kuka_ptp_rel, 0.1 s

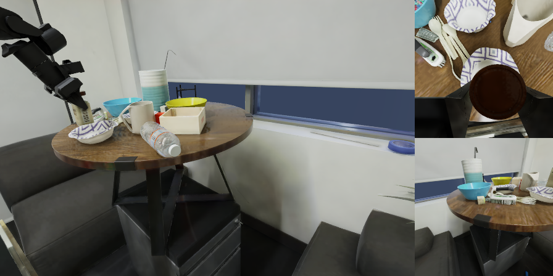R joints 19 86 62 -39 12 23, 348 79 116, 48 -6 -87, -13 -99 0, 41. Camera 76 -619 230, 74 56 -36, 59 -81 -5

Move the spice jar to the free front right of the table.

PTP_REL {A1 -5.20, A2 -2.07, A3 -1.85, A4 0.42, A5 -2.21, A6 -4.14}
GRIP(0.0)
